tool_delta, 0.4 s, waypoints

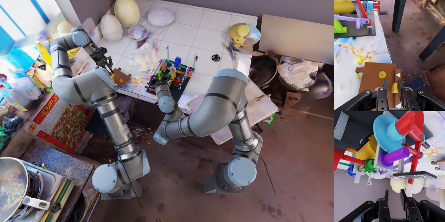R -70 893 712, -18 39 90, -96 12 -24, 27. L -401 953 801, 46 82 -34, -57 -3 -82, 24. Camera 1068, -2 89 47, 100 2 0

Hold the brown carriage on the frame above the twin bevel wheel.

R500500500500500500501 L476514496500490506499
